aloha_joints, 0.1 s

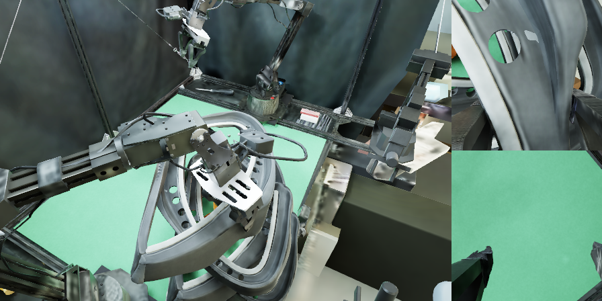R joints -40 -25 13 2 71 -1, 196 -214 305, 30 38 -87, 79 -62 0, 75. L joints -38 -19 14 -7 78 -18, -213 240 264, -27 -16 -95, -91 37 19, 54. Camera -335 523 723, 34 -65 -68, -89 -47 1
[-0.662, -0.336, 0.244, -0.118, 1.356, -0.306, 0.71, -0.700, -0.432, 0.231, 0.034, 1.247, -0.016, 0.99]

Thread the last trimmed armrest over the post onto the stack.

[-0.665, -0.331, 0.260, -0.097, 1.349, -0.298, 1.00, -0.700, -0.432, 0.231, 0.034, 1.247, -0.016, 1.00]
